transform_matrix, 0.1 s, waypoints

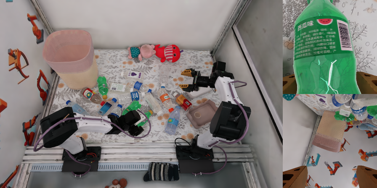R 336 -233 228, 35 87 -35, -92 25 -30, 58. L 157 7 30, 34 -44 -83, -80 -61 0, 62. Camera -167 4 958, 49 -2 -87, -1 -100 2
right matrix: 0.170 -0.923 0.346 0.336 -0.428 0.247 0.870 -0.233 -0.888 -0.296 -0.353 0.228; gripper: 0.058
left matrix: 0.503 -0.795 0.339 0.157 -0.661 -0.606 -0.443 0.007 0.557 -0.001 -0.830 0.030; gripper: 0.062

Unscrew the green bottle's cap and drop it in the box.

right matrix: 0.174 -0.924 0.342 0.337 -0.430 0.241 0.870 -0.233 -0.886 -0.298 -0.355 0.228; gripper: 0.060
left gripper: 0.057
